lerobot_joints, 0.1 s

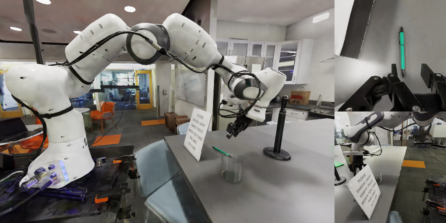R joints -12 55 16 -68 14 112 63, 718 90 130, -15 45 -88, 95 31 0, 44. Camera 307 -509 397, 12 97 -20, 99 -13 -2
{"j1.pos": -11.7, "j2.pos": 55.4, "j3.pos": 16.1, "j4.pos": -68.2, "j5.pos": 14.0, "j6.pos": 112.3, "j7.pos": 62.6, "grip.pos": 49}

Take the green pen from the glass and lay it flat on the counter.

{"j1.pos": -12.1, "j2.pos": 55.1, "j3.pos": 16.5, "j4.pos": -68.6, "j5.pos": 14.2, "j6.pos": 112.2, "j7.pos": 62.1, "grip.pos": 50}
